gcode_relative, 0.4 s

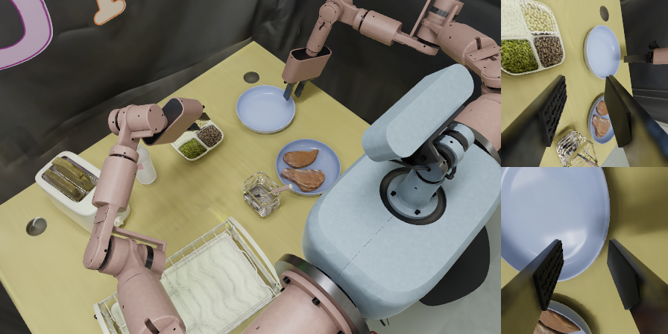R 552 -416 81, 12 22 -97, -22 -95 -24, 41. L 584 -46 222, 13 -69 -71, -26 -72 65, 36. Camera -32 347 1131, 38 -37 -85, -69 -72 0

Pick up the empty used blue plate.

T1 G91 G1 X1.3 Y-16.2 Z-5.9 A1.6 B2.2 C-6.8 S40.5
T2 G91 G1 X0.0 Y0.0 Z0.0 A0.0 B0.0 C0.0 S35.8
